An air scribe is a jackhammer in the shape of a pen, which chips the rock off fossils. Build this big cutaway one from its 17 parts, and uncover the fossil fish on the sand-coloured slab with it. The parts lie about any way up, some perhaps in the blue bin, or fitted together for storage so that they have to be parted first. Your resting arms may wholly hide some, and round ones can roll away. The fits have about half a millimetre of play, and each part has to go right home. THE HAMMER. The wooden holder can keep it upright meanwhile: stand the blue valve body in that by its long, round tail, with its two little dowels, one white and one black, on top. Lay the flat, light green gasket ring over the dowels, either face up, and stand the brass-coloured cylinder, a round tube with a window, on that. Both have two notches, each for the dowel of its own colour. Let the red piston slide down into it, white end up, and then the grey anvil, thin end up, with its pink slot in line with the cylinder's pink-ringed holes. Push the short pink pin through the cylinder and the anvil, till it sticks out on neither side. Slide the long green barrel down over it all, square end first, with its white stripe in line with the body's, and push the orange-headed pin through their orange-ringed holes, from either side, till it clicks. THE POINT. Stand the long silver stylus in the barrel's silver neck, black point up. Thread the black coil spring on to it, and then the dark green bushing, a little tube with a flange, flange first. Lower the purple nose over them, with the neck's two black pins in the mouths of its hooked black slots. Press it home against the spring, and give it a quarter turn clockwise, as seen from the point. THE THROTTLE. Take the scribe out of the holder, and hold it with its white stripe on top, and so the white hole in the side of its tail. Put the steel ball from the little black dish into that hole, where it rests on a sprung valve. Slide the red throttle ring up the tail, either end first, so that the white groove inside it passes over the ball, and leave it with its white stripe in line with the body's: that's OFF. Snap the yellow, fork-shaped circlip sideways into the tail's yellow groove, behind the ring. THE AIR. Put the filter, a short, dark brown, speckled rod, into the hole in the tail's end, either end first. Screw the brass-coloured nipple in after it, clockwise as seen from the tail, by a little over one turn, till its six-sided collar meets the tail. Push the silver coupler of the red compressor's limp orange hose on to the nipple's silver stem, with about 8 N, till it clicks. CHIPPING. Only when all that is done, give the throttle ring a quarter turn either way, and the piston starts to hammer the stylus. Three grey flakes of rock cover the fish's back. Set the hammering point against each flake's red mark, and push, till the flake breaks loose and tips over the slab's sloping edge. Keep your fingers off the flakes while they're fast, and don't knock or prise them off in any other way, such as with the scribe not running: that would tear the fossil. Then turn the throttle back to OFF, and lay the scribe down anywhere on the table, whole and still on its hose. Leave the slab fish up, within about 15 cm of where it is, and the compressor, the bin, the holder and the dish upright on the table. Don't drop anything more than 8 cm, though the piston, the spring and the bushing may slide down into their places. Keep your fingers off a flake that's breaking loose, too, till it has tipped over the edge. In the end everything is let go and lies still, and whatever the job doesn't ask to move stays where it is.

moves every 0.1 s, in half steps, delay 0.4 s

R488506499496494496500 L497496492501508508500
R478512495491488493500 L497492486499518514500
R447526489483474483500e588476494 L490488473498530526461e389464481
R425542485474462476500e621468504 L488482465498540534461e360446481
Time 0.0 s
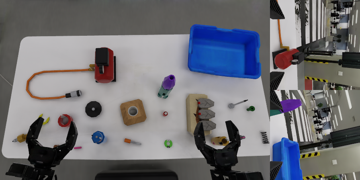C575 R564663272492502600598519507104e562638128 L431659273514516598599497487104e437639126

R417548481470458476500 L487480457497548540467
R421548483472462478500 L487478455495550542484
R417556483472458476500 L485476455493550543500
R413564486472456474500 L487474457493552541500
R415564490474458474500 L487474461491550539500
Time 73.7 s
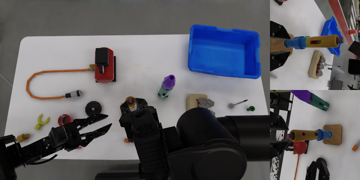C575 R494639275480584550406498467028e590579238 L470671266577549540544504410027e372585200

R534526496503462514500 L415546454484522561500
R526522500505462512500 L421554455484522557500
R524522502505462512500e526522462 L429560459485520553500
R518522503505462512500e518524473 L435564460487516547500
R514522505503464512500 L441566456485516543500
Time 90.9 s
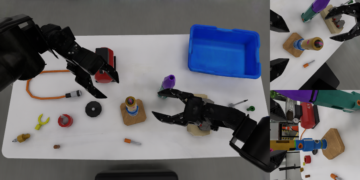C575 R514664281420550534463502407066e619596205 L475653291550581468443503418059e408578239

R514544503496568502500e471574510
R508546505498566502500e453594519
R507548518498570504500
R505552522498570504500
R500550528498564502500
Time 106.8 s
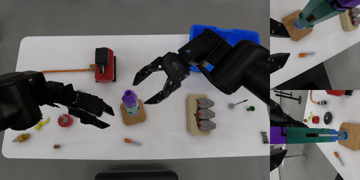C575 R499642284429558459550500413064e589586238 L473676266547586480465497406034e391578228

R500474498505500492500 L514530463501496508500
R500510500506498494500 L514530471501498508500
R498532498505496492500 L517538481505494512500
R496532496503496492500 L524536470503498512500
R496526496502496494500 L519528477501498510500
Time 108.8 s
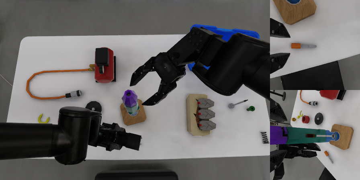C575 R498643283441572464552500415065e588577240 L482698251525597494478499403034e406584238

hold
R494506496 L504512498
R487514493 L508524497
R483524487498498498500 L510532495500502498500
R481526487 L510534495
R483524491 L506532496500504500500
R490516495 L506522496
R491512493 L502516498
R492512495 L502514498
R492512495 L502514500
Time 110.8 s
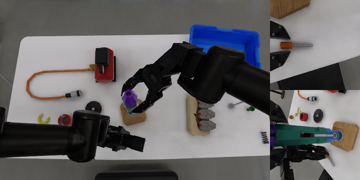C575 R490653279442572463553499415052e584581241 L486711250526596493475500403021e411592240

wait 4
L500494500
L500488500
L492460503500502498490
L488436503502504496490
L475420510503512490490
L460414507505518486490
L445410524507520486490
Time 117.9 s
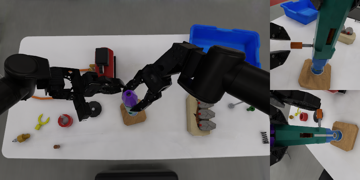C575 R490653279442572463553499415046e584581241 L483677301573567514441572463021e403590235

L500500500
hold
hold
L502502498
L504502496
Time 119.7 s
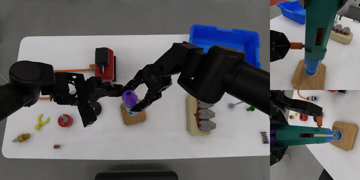C575 R490653278442572463553499415046e584581241 L487677296573567514441572463000e400590234

L504498494
L500500498
L496500504
L495500508
L493502513
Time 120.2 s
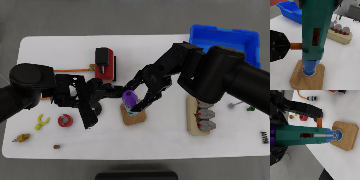C575 R490653278442572463553499415046e584581241 L487677295573567514441572463000e399589233

L493500511
L496500506
hold
hold
hold
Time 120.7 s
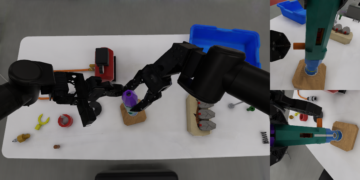C575 R490653279442572463553499415046e584581241 L486677297573567513441572463000e401590234

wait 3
R502500500500500500514 L488492501
R502500500500500500512 L476482502
R502502500500500500510 L460458503508508501538
L454440499516516503538
L461418493530530502540
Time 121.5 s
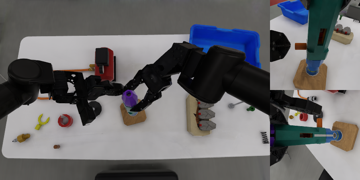C575 R490653279442572463553499415047e584581241 L486677297573567513441572463000e400589234

L471404482540544503538
L477398479544548503527
L481400479544548503515
R500508500 L484404475546550503505
R500512500 L488402473550552503500
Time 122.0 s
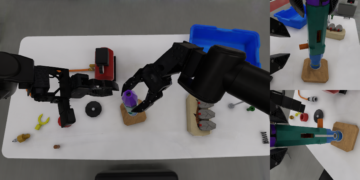C575 R490652279441572463553500415057e584581241 L477664294574566510435575485042e395582231

R500522500 L492412474550550501500
R500530500 L498420476546548501500
R500534500 L504432476546550501500
R500532500 L511434477550552501500
R498526502 L515450479548552501500
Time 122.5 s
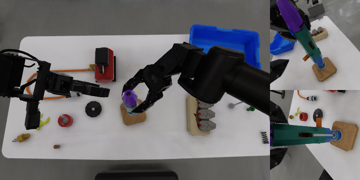C575 R490654278441572463553499415057e584582241 L472641286575566502441566546062e388571224

R500520502 L521460483546552501500
R498510500 L529480490544550499500
R500504500 L536492498542550499500
L538512501536546500500
L540522505532544498500
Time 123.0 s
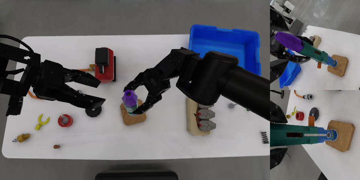C575 R491661278441572463553499415057e583585242 L474626280574567494478533592062e385566219

L533526508522534499500
L525524508516524499500
L513514507508510499500
L502506502
hold
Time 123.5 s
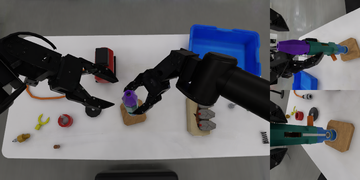C575 R491662278441572463553499415057e583586242 L484627281571569486518502598062e387567222

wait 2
R498502502 L508508499
L516516497
R500502500500500500478 L524526492
R500502498500500500478 L526528492
R500502498500500500484 L523524490
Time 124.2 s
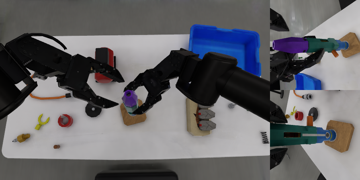C575 R491662278442572463553499415057e583586242 L486629281570569485522498598062e390568225

R500502500500500500490 L520518493
R500500500500500500490 L512510495
R500500500500500500490 L510508495
L510510497
L512512495
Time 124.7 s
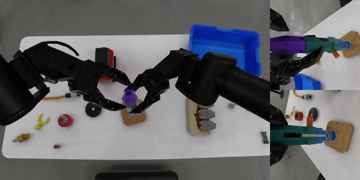C575 R490662279442572463553500415046e583586242 L491635280570570485522498598062e392570227

L512510497
L508506497
L508506497
L508508497
L506506498500500498470
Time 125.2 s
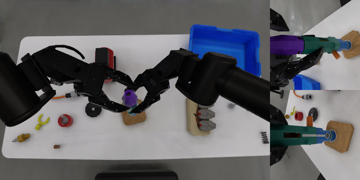C575 R490662279442572463553500415046e583586242 L493637280570570485522498598062e393571228

L504502498500500498470
L502500498500500500477
L500500500500500500490
L500500500500500500490
L500500500500500500490
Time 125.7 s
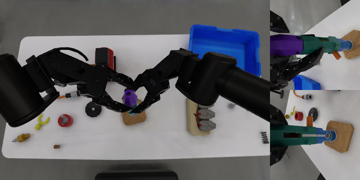C575 R490662279442572463553500415046e583586242 L495639279571569485522498598049e393571229

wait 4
L500500500500494500490
L500498502500486500490
L500498502500474500490
L500498504500464500490
L500498502500462500490
L500498502500462500490
L500498502500464500490
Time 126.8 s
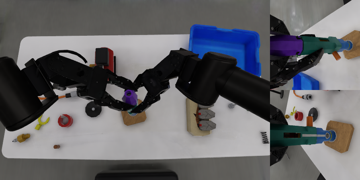C575 R490662279442572463553500415046e583586242 L495639280572569491514499599043e392571228

L498498502500466500490
L498498502500464500490
L498498502500462500490
L498498502500462500490
L498498502500462500490
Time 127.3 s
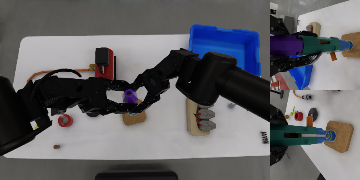C575 R490662279442572463553500415046e583586242 L495639281571569516478500598043e387570223

L498498502500460500490
L498498502500460500490
L498498502500462498490
L498500502500462498490
L498500502500462500490
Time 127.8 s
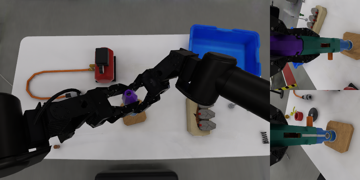C575 R490662279442572463553500415046e583586242 L494639282560569540445500583043e386570222

L500500502500464500490
L498500502500464500490
L498500502500462498490
L498498502500462498490
L498498502498462500490e540510533
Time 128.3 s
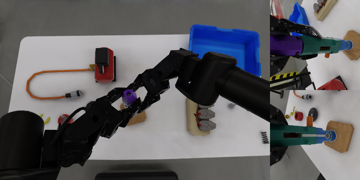C575 R490662279442572463553500415046e582586242 L493639283542569559418501558043e389573225

L500498500498472500490
L500500500500482500490
L500500500500490498490
hold
hold
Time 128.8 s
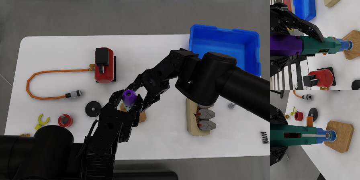C575 R490662279442572463553500415046e582586242 L492639283520569569404501527043e397576232

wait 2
L502496502
L502494500
L502488500502502500490
L502484500
L502474500
L500466500
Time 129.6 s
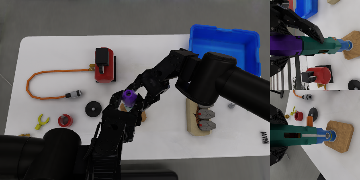C575 R490662279442572463553500415046e582586242 L492639283516570570402502520043e399577234

L500458502
L500454502
L500462502
L500470502
L500486500
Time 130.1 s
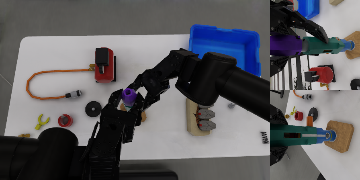C575 R490662279442572463553500415046e583586242 L492633283516569570402502521043e398574233

L500492502
hold
hold
R500500500500500500514
R500500500500500500513
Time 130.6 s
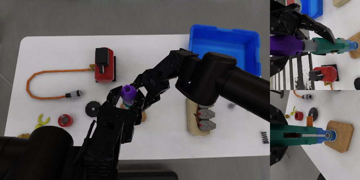C575 R490662279442572463553500415046e583586242 L492627283517569570402502521043e398571232

R500500500500500500511
hold
hold
hold
hold
